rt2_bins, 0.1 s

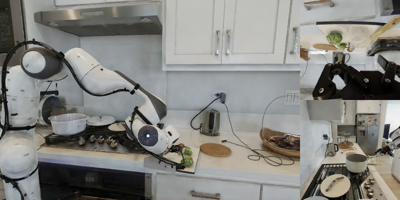R 602 -146 98, 68 52 -52, -61 80 0, 85. Camera 53 -810 489, 55 82 -16, 83 -55 0

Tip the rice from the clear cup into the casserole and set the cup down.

0 131 130 125 128 128 128 4
